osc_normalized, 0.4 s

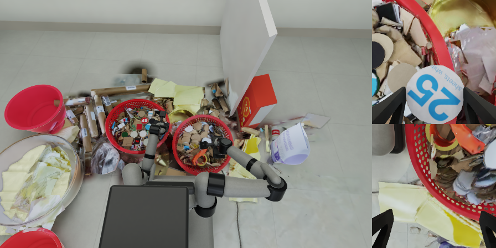R 298 -254 376, 1 1 -100, 100 2 1, 89. L 534 95 260, 57 -12 -82, -22 -98 -1, 57. Camera -131 -49 1504, 48 -1 -88, 0 -100 2

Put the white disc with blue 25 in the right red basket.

[-0.020, -0.158, 0.098, -0.004, 0.000, -0.007, -0.98, -0.145, -0.211, 0.141, -0.003, 0.014, -0.202, 0.05]
